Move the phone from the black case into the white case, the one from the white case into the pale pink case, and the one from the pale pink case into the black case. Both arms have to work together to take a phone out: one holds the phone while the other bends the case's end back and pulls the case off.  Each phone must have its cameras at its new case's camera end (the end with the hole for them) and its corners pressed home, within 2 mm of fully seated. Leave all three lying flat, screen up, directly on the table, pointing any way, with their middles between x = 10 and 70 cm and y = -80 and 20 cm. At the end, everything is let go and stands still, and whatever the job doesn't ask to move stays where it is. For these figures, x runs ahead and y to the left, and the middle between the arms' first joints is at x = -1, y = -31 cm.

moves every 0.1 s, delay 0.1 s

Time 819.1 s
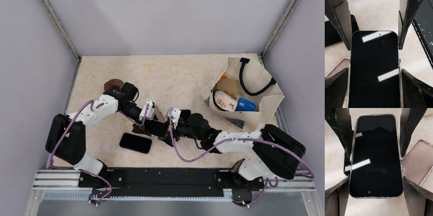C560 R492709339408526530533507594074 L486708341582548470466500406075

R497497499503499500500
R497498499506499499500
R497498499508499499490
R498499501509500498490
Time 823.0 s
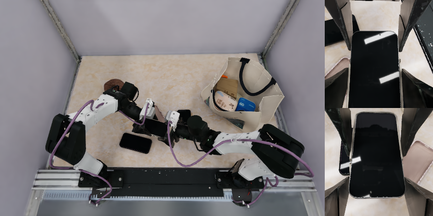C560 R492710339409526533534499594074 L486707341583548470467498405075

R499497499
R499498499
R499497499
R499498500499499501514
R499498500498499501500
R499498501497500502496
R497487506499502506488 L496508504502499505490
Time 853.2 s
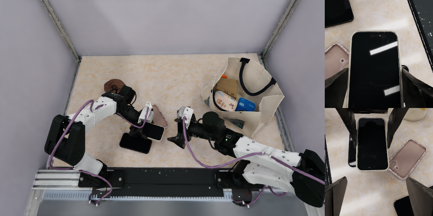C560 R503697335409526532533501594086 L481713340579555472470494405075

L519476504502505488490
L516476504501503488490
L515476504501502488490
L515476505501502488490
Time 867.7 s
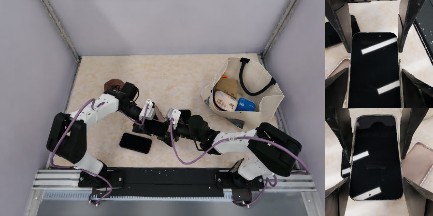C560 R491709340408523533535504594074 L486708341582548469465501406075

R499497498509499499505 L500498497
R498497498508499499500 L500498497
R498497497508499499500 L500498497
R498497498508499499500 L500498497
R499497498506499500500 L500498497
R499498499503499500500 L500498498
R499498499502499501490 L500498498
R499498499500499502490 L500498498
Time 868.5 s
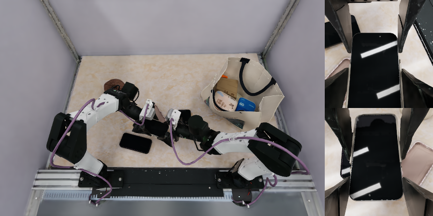C560 R491709340408523533535504594073 L486708341582548469465500406075

R499498500 L500498499
R499498500 L501498499
R500498501503500501490
R500498502504500500490
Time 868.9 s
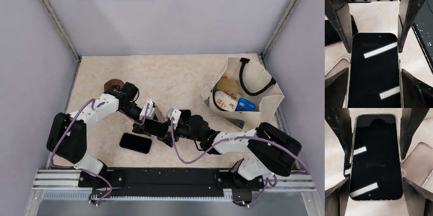C560 R491709339408523531533507594073 L486708341582548469466497406075

R500498502504500500490
R500498502504500500490
R500498502504500500490
R500498501504500500490
R499498501504500500490
R500498501504500500490
R500498502504500500490
R500498502504500500490
R500498502504500500490
R500498501504500500490
R499498501504500500490
R500498501503500500514
R500498502502500501500
R500498502500500502500
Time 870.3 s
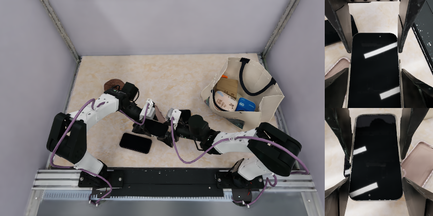C560 R491709340408523532534507594079 L486708341582548469466497406075

R498497499499499502489 L501499501
R498497499498499503488
R498496500498498503491
R498496501500499502493
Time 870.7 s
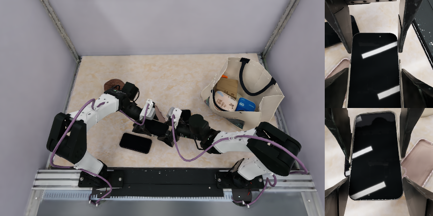C560 R491710340408523531534511593075 L486708341582548469465499406075

R497496500501499502493
R498496500501499502494
R498496500501499502504
R498496500
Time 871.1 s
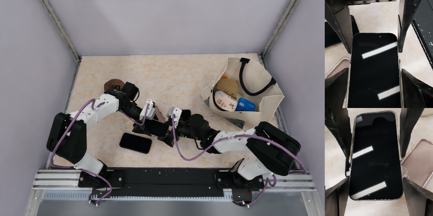C560 R491710340408523530534512593075 L486708341582548469465499406075

R498495500
R498495500
R497496499504500500500
R497496499507500500500
R498496500508500499490
R498496500510500498490
R498496500510500498490
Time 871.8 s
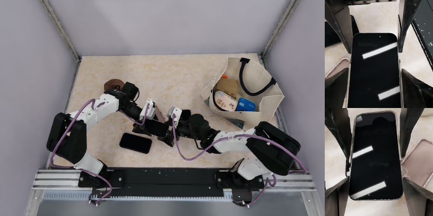C560 R491710340407523530534513593075 L486708341582548469465499406075

R498497500509500499490
R499497499508499499490 L500499498
R499496499508499499490 L500499498
R499497499508499499490 L500499498
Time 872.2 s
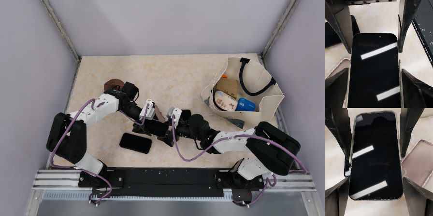C560 R491710340408523531534511593075 L486708341582548469465500406075

R499497499508499499490 L500499498
R499497499508499499490 L500499498
R498497499508499499490 L500499498
R499497499507499499490 L501499498
R499497499507499499490 L501499498
R499497499507499499490
R499497499507499499490
R499497499507499499490
R499497499507499499490
R499497499507499499490
R499496499507499499514
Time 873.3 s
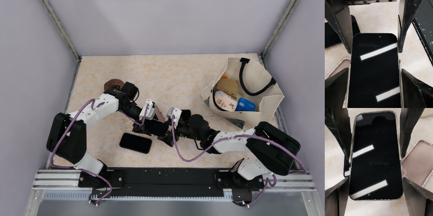C560 R491710340408523531534510593074 L486708341582548469465500406075

R499496499507499499513
R500492499506499499511
R500487498505499500500 L502499501
R501481498505499500500 L502499501
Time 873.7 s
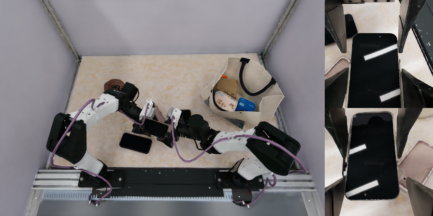C560 R491710340408523532534508594086 L485708340582548469466497406075

R501476498505499500500 L502499502502501498490
R500470500505500501500 L501500502
R497452504508500506500 L495510504503500505490
R493439508510500510500 L493516505503500508490
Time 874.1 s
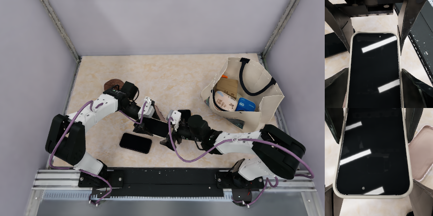C560 R495714337410534529534510593086 L488703339586540467465499407075

R490434511512500512500 L492517505503499509490
R489441511512500512500 L493516505503499508490
R489450510511500511500 L493516505503499508490
R490455510511501511500 L493515505502499508490
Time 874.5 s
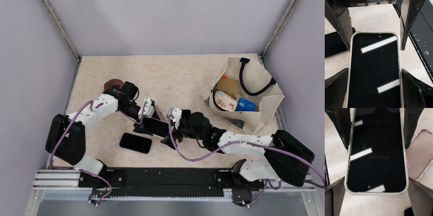C560 R495709337411535529534510594086 L488704340585541467464499407075

R488453511511501512500 L494512504502499507490
R487450512512501514500 L495508503501499505490
R486449512513500514500 L497503501
R487452511512500514500
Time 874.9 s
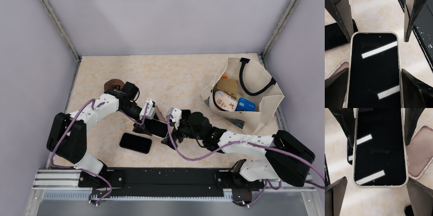C560 R495708337411535529534510593086 L487707341583546469465499406075

R490463509510500511500
R494477506507500508500 L500499498
R496488503504500505500 L500498499
R498494502502500503500 L501498499
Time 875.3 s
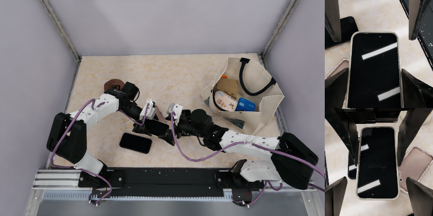C560 R493698339408525531533505594086 L486707341582547469465499406075

R499498501
L501498499
R501503500
R501504499
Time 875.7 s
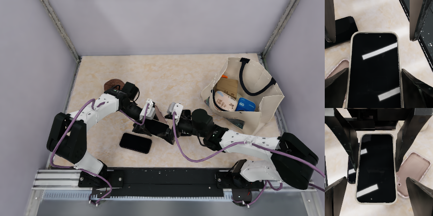C560 R492696340408521532533504594086 L486707341582547469465499406075

R501505499
R501505499
R501505499
R501505499
R501504499
R501504499
R499506499502501501500
R497508499506501503500
R497511499507501503500
R497512500506501502500
R498507502506502502500
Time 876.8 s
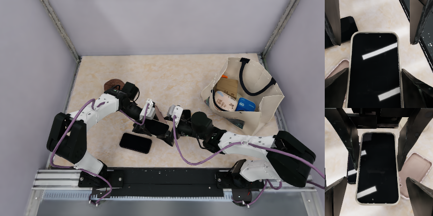C560 R492699339407519532533502594086 L486707341582547469465499406075

R498504503506502503500
R499506502505501503500
R500506502504501502500
R500503501503501501500
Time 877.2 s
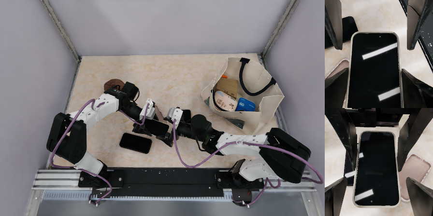C560 R491701339407516533534499594086 L486707341582547469465499406075

hold
hold
hold
R501502500
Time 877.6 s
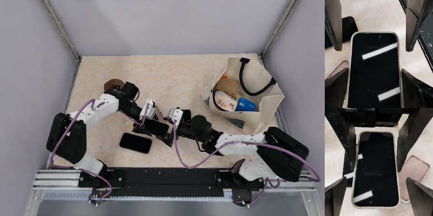C560 R491701340407515534534498594086 L486707341582547469465499406075

R501502500
R501503500
R501503500
R500502500
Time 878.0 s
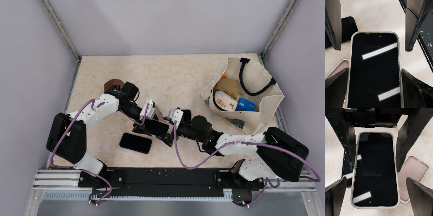C560 R491701340407514535535497594086 L486707341582547469465499406075

R500502500
hold
hold
hold
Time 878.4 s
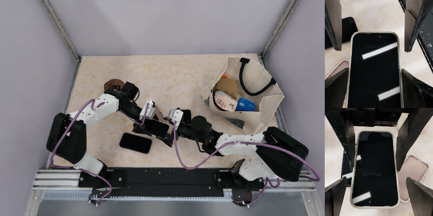C560 R491701340407514535535497594086 L486707341583547469465499406075

hold
R500503499500500500487
R499506499500500500487
R499508499500500500491
R499508499
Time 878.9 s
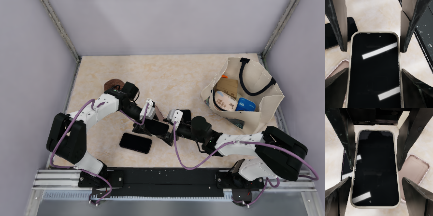C560 R491703340407515535535497594074 L486707341583547469465499406075

R499504499
R500504499
R501504499
R502504499
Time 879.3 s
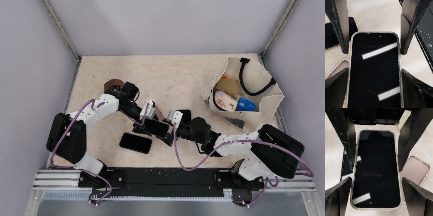C560 R490703340407513535535496594073 L486707341582547469465499406075

R502504499
R502504499
R501504499
R501504499
R501504499
R501504499
R501504499
R501504499
R501504499
R502506500
R502509500
R502511500
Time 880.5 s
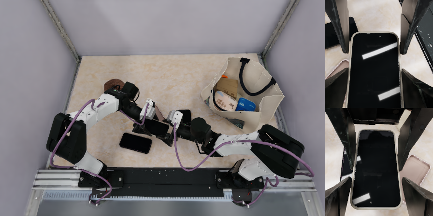C560 R490703340407513535535496594073 L486707341583547469465499406075

R502513500
R502515500
R503517500498500497500
R503519499497500497500
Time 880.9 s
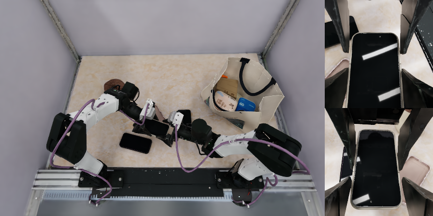C560 R490704340407510535535496594073 L486707341582548469465499406075

R504520499497500496500
R504520499496500496500
R504519499496500495500
R504518500496500495500 L501498499
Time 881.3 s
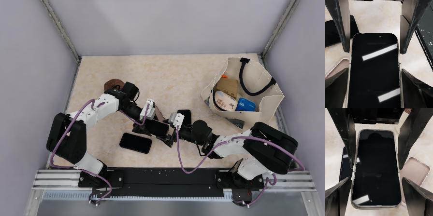C560 R490704339407508535535495593073 L486708341582548469465499406075

R504518500496500494500 L501498499
R503518500495500494500
R504518500495500494500
R503518499495500494500 L501499500
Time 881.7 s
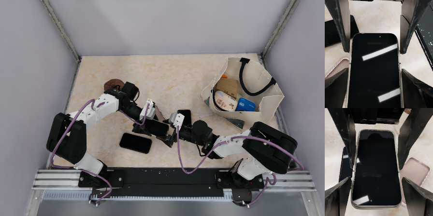C560 R490705339407508535535495593073 L486708341582548469465499406075

R503517498496499494500 L502498500
R502515498496499495500 L502498500
R502512498497499495500 L502498500
R502508499498500497500 L502498500
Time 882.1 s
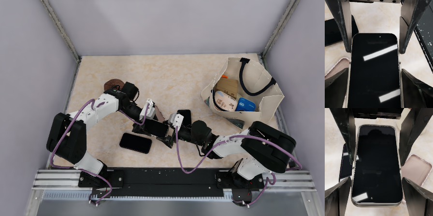C560 R490707339407511535534496594074 L486708341582548469466497406075

R502505499 L502499500
R501504500 L502498500
R501504500 L502498500
R501503500 L502498500
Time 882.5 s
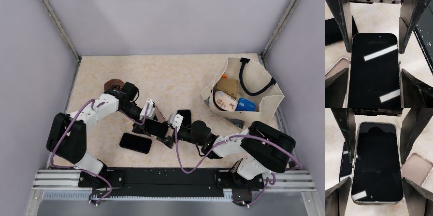C560 R490708339407512534534496594074 L486708341582548469466497406075

R501503500 L502498500
R501502500 L501498500
R501502500 L501498501
R501502500 L501498500
L501498500
L501498501
R501501501496500501500 L501498501
R501501501493500502500 L501498501
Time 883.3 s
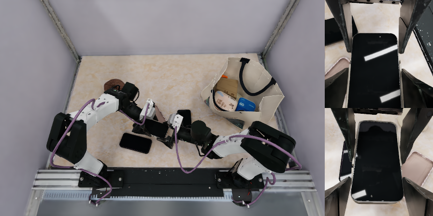C560 R491708339407513534534496594074 L486708341582548469466497406075

R501501501492499502500 L501498501
R500500501492500503500 L501498500
R499496501495500504494 L501498500
R497494501497500504494 L501498500
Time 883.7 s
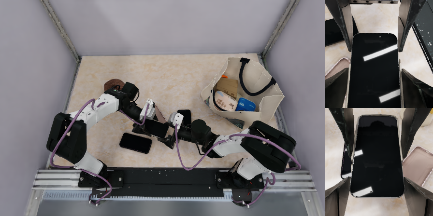C560 R492710339407516533533501594074 L486708341582548469466498406075

R497493501498500504495 L501498500
R496492500499500504500 L501498500
R496492501499500504500
R497492501500500504500
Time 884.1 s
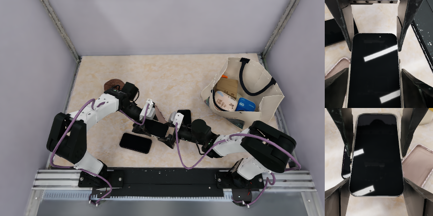C560 R492710339407516533534503594071 L486708341582548469465498406075

R497492501500500503500 L501498500
R497493501 L501498500
R497495501503500501500 L502498501
R497496501506500500500 L502498501
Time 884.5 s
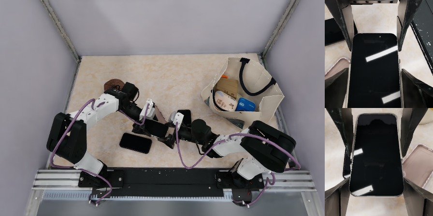C560 R492710339407516532534505594071 L486708340582548468466497406075

R497497501507500500489 L502498501
R498497502509501499489 L502498501
R499497502509501499489 L502498501
R499497502508501499490 L502498500
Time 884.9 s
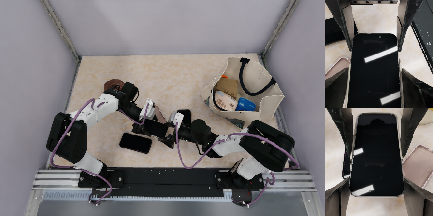C560 R491710339407516532533504594071 L485708341582548469466497406075

R499496502508501499490 L502498500
R499497502508501499490 L502498500
R499497502508501499490 L502498500
R499496502508501499490 L502498500
R499497502508501499490 L502498500
R499497502508501499490 L502498500
R499497502508501499490 L502498500
R499496502507501499490 L502498500
R499496502507501499490 L502498500
R499496502508501499490 L502498500
R499496502508501499490 L502498500
R499497502508501499490 L502498500
R499497502507501499490 L502498500
R499494502508501499490 L502500500
R499493501508501499490 L501502500
R500491501508501499490 L501504500
R500489501507501499490 L501506500
R500487501507501499490 L501508500
R499485501507501500490 L500510500
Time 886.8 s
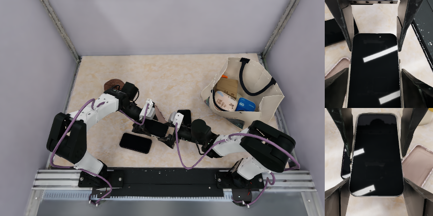C560 R492710339407516533534502594071 L486708341582548469465498406075

R499484501507501500490 L499513500
R498483501507501501490 L497515500
R497483501507501501490 L497515500
R496483501507500502490 L496515500
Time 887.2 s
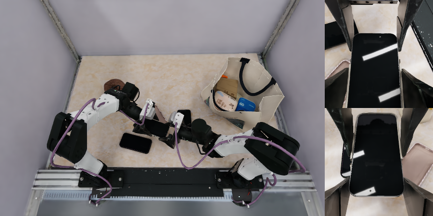C560 R493710339408518534534502594071 L487708341583546468465499406075

R496483502507500503490 L496514500
R495482502507500503490 L495514501
R495482502507500503490 L495514501
R495482502507500503490 L495514501
